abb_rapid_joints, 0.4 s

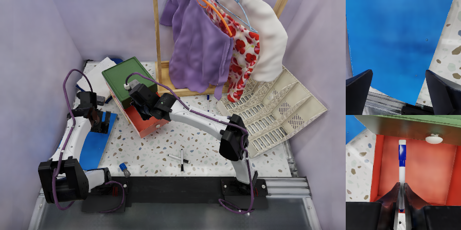R joints 60 118 110 -39 13 13, 287 145 184, 52 47 -72, 67 -75 0, 8. L joints 6 69 48 -45 -14 13, 237 380 109, 37 28 -89, 0 -95 -30, 86. Camera -167 11 968, 49 0 -87, 0 -100 0
T_ROB_R: MoveAbsJ [60.3,117.8,109.9,-39.5,13.2,13.5], vmax, fine, tool0;
T_ROB_R: g_MoveTo 8.5;
T_ROB_L: MoveAbsJ [6.3,69.2,48.3,-44.9,-13.7,12.8], vmax, fine, tool0;
T_ROB_L: g_MoveTo 85.8;

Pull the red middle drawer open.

T_ROB_R: MoveAbsJ [60.2,118.0,104.1,-33.8,13.1,13.4], vmax, fine, tool0;
T_ROB_R: g_MoveTo 0.0;
T_ROB_L: MoveAbsJ [6.3,69.2,48.3,-44.9,-13.6,12.8], vmax, fine, tool0;
T_ROB_L: g_MoveTo 86.8;
